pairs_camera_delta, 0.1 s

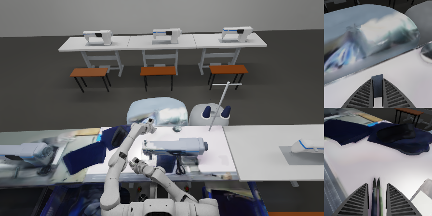R -251 470 1261, -55 10 83, 64 -59 50, 38. L -75 209 1482, 25 14 96, 92 28 -29, 18. Camera 1319, -2 -66 -75

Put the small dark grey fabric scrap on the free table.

R: position x=+20 y=+9 z=-11 rotation rx=+0.6 ry=-1.0 rz=-0.6 grip=+1 | L: position x=-18 y=+11 z=-5 rotation rx=+0.6 ry=+3.3 rz=+3.8 grip=-3
